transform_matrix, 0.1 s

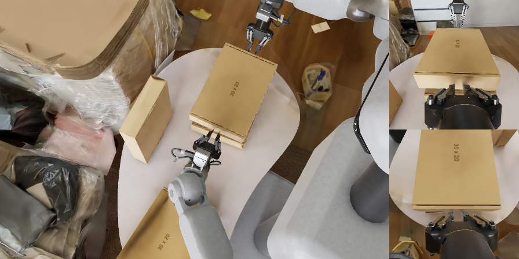R 386 -486 122, -2 33 -94, 99 12 2, 18. L 346 -169 103, 13 -82 -55, -99 -14 -2, 17. Camera 187 226 1352, 17 -28 -95, -85 -52 0
right matrix: -0.124 0.992 -0.019 0.386 0.934 0.123 0.335 -0.486 0.334 0.024 -0.942 0.122; gripper: 0.018
left matrix: 0.063 -0.990 0.128 0.346 -0.548 -0.142 -0.824 -0.169 0.834 -0.018 -0.552 0.103; gripper: 0.017

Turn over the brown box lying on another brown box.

right matrix: -0.121 0.992 -0.044 0.384 0.928 0.129 0.351 -0.478 0.353 0.002 -0.935 0.099
left matrix: 0.080 -0.990 0.118 0.342 -0.528 -0.142 -0.837 -0.175 0.845 0.005 -0.534 0.087; gripper: 0.018
